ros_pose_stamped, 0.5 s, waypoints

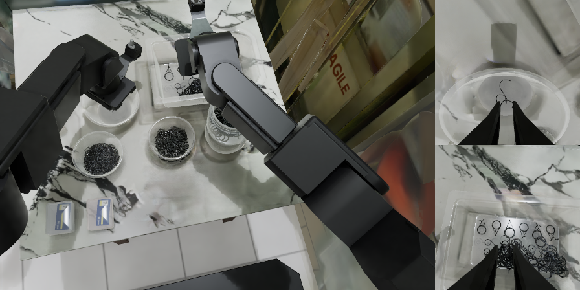R 627 -32 113, 55 1 -84, 4 -100 1, 19. L 589 158 32, 0 -1 -100, -70 -71 0, 15. Camera 215 79 718, 32 -17 -93, -21 -97 10
right_pose: {position: {x: 0.6274, y: -0.0324, z: 0.1127}, orientation: {x: -0.958, y: -0.019, z: -0.285, w: 0.001}}
right_gripper: {position: 0.0186}
left_pose: {position: {x: 0.5890, y: 0.1582, z: 0.0324}, orientation: {x: 0.925, y: -0.379, z: 0.002, w: 0.002}}
left_gripper: {position: 0.0149}

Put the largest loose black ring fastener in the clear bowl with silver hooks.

right_pose: {position: {x: 0.6263, y: -0.0784, z: 0.0752}, orientation: {x: -0.987, y: 0.002, z: -0.163, w: -0.002}}
right_gripper: {position: 0.0178}
left_pose: {position: {x: 0.5860, y: 0.1632, z: 0.0590}, orientation: {x: 0.928, y: -0.373, z: 0.007, w: 0.003}}
left_gripper: {position: 0.0299}
